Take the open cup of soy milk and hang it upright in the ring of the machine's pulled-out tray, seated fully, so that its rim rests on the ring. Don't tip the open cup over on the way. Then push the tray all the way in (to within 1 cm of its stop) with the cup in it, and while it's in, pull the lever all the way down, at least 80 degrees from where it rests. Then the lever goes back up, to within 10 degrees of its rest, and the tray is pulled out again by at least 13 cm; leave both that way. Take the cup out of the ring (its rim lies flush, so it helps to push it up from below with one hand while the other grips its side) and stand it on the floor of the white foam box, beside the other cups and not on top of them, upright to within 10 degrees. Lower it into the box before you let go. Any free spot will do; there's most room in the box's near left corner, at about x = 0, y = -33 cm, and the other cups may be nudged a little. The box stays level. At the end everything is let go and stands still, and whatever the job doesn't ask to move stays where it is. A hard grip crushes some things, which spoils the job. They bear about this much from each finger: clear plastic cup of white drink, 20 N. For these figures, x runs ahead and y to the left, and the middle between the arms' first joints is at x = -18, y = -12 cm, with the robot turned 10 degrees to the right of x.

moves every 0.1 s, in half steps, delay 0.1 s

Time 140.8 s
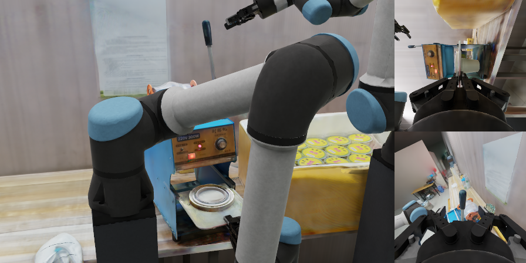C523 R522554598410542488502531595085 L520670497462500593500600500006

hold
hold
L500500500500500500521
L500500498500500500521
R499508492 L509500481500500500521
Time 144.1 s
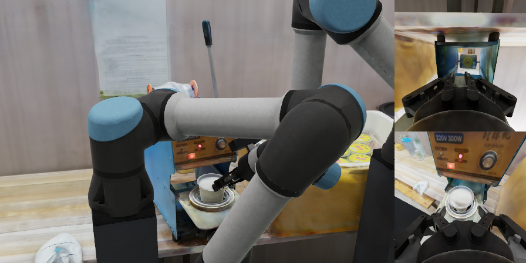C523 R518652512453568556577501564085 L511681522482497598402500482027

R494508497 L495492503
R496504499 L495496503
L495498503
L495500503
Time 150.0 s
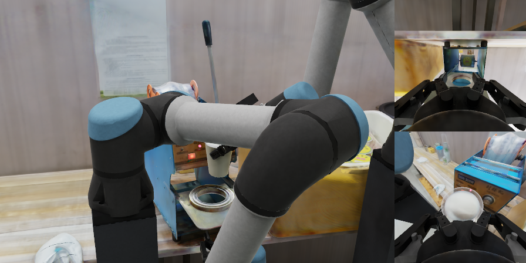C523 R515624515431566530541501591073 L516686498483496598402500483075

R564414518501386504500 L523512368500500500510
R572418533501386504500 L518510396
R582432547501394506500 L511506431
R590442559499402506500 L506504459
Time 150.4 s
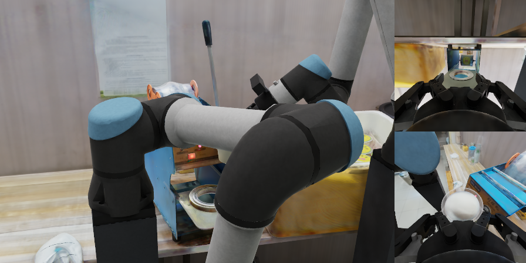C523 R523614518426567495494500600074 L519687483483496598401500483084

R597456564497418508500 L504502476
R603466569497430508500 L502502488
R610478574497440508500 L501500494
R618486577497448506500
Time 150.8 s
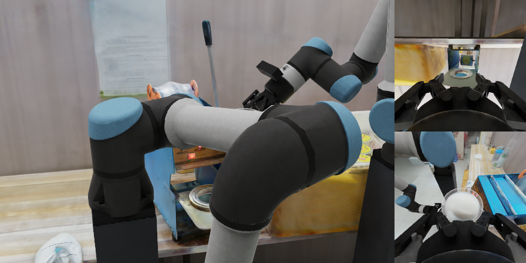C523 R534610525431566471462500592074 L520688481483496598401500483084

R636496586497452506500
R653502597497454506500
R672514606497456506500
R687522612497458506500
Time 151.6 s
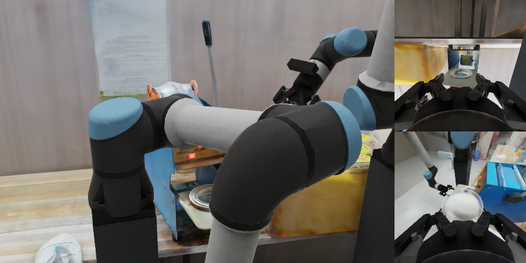C523 R568617547444566450434501575074 L520687480483496598402500483084

R589628550497484504500
R557644535500490502500
R531648521
R517648511
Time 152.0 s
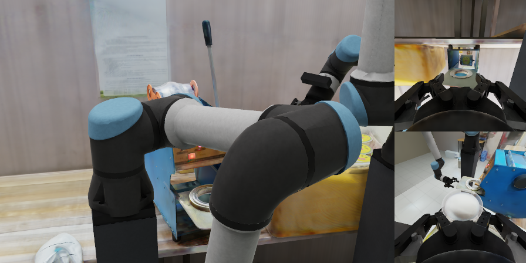C523 R579632554446565446429500570074 L520687480483496598402500483084

R508624503
R504600501
R500566498
R500540498
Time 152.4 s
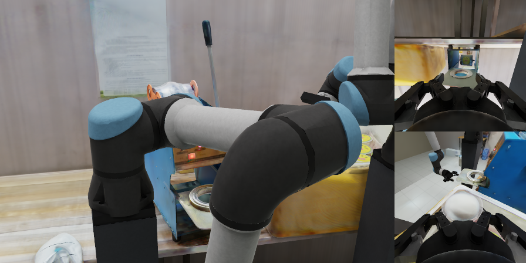C523 R579647554447565446429500570074 L520687481483496598402500483084

R500522498
R500512500
R500506500
hold
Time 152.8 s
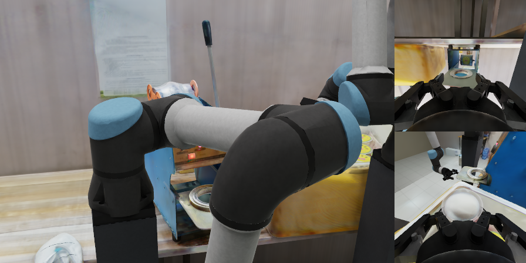C523 R579649554447565446429500570074 L520687481483496598402500483084

hold
hold
hold
hold
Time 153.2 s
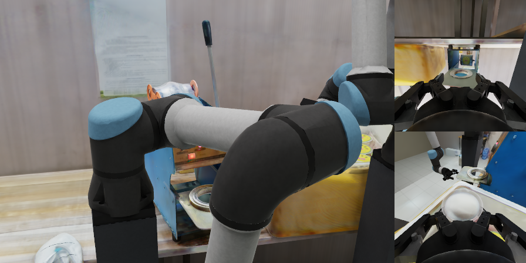C523 R579650554446565446429500570074 L520687481483496598402500483084

hold
R496510497502500498500
R495522493505500495500
R492552489510500489500
R489576482514500486500
R491602482512500488500
R492618485510500489500
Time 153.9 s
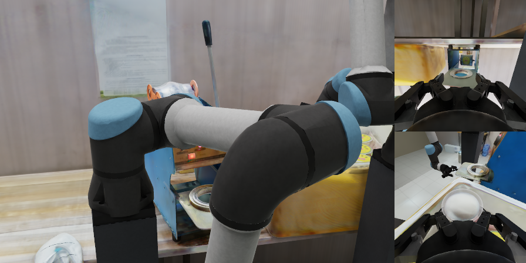C523 R578656553449569449429500570074 L520687481483496598402500483084

R496626489507500493500
R497630491
R499612494
R499594496
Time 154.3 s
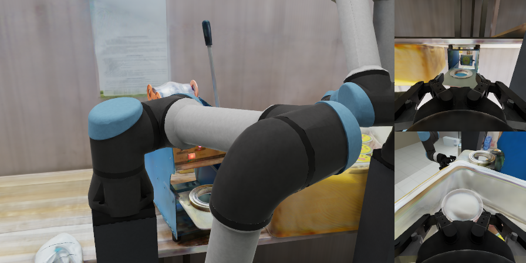C523 R578671552451572451429500571074 L520687481483496598402500483084

R501574496
R500558498
R500542498
R500528500
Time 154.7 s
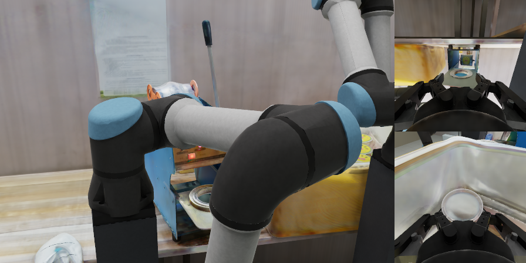C523 R578679552451572451429500571074 L520687481483496598402500483084

R502520502503498494500
R503516505507498491500
R507516507512498486500
R511516510517500482500
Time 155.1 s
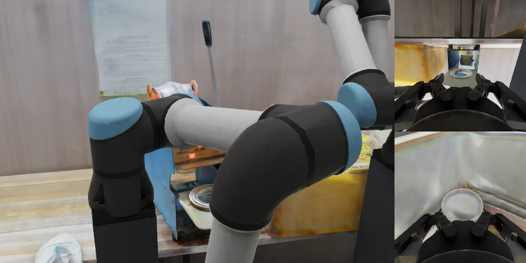C523 R578682552452574452429500570074 L520687481483496598402500483084

R514516512521500479500
R520518517524500477500
R520518517524500477500
R520516515522500477500
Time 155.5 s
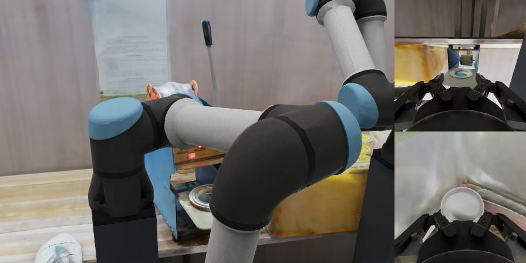C523 R580684554458581459429500571074 L520687481483496598402500483084

R515512510515498482500
R511508506510498487500
R508506503505498493500
R504504501
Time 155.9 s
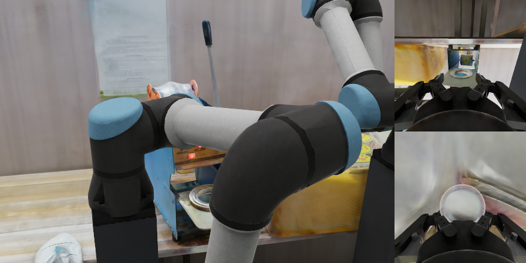C523 R581685556464586464429500570074 L520687481483496598402500483084

hold
hold
hold
hold
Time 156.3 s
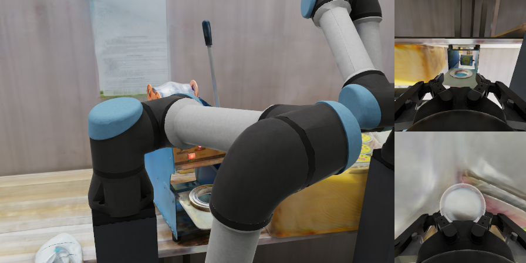C523 R581685556465587464429500570074 L520687481483496598402500483084

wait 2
R504500501500500500511
R508500503500500500511
R515496510500500500511
R520492517500500500511
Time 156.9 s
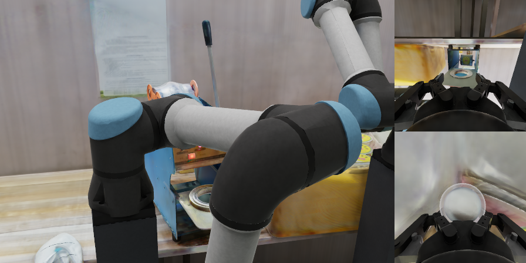C523 R582685556465587464429500570082 L520687481483496598402500483084

R525480524
R530468529
R533452534
R535438536
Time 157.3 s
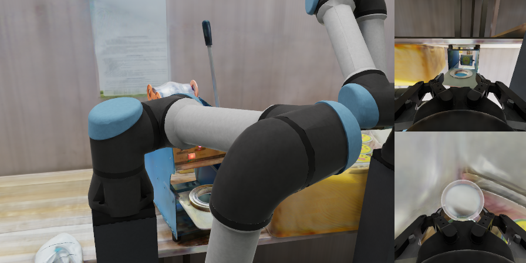C523 R585683559465587464429500570085 L520687481483496598402500483084

R539414538
R541396539498500502500
R544368543495500503500
R548346544495502505500
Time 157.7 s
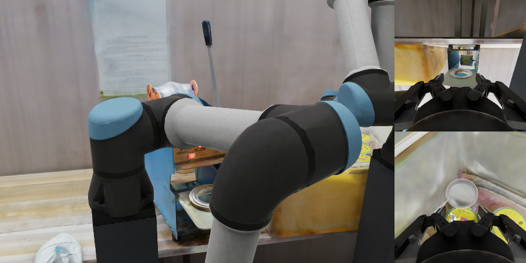C523 R589673563465587464429500570085 L520687481483496598402500483084

R546344542495502507500
R542348539495502507500
R534376532495500505500
R527404524
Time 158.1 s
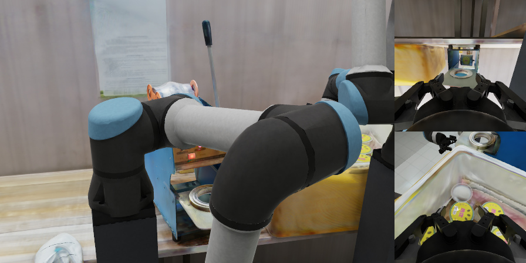C523 R595655568463585462429500570085 L520687481483496598402500483084

R518436517
R510462512
R505478509
R503488507
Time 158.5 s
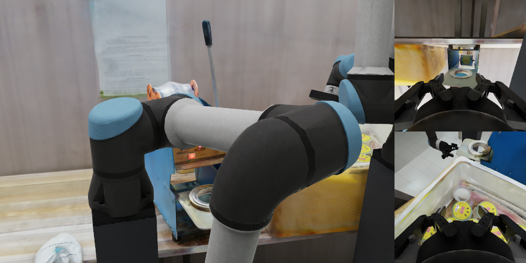C523 R597648570462584461429501570085 L520687481483496598402500483084

R501494504
R501496504
R501498504
hold
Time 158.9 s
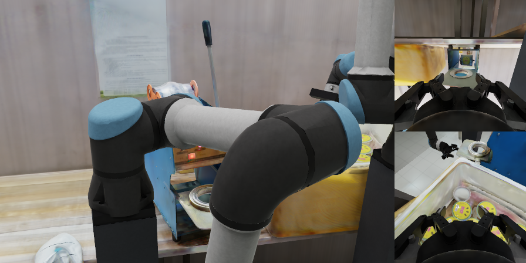C523 R597647570462584461429501570085 L520687481483496598402500483084

hold
hold
hold
hold
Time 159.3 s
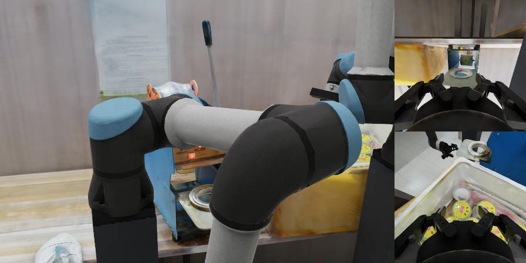C523 R597647571462584461429500570085 L520687481483496598402500483084

hold
hold
hold
hold
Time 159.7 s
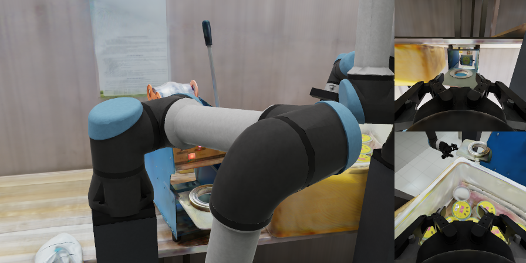C523 R597647571462584461429500570085 L520687481483496598402500483084

hold
hold
hold
hold
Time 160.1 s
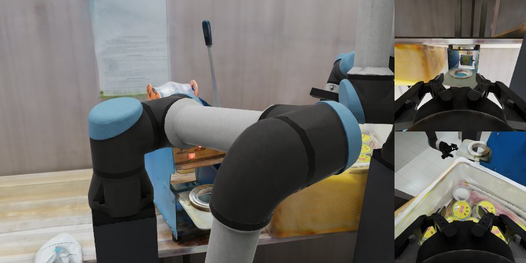C523 R597647571462584461429500570085 L520687481483496598402500483084

done
